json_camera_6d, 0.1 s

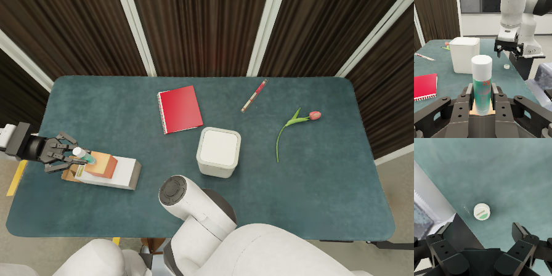R 16 274 746, 28 50 82, 48 -81 33, 85. L -387 57 690, 95 20 25, -9 91 -41, 23. Camera 863, 0 -39 -92
{"right": {"position": [0.016, 0.274, 0.746], "rotation": [-0.836, -0.300, 0.460, 0.475, -0.814, 0.333], "gripper": 0.085}, "left": {"position": [-0.387, 0.057, 0.690], "rotation": [0.311, -0.364, -0.878, -0.086, 0.909, -0.408], "gripper": 0.023}}

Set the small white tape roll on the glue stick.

{"right": {"position": [0.022, 0.280, 0.754], "rotation": [-0.838, -0.288, 0.464, 0.471, -0.811, 0.348], "gripper": 0.085}, "left": {"position": [-0.381, 0.064, 0.699], "rotation": [0.328, -0.341, -0.881, -0.086, 0.918, -0.387], "gripper": 0.000}}
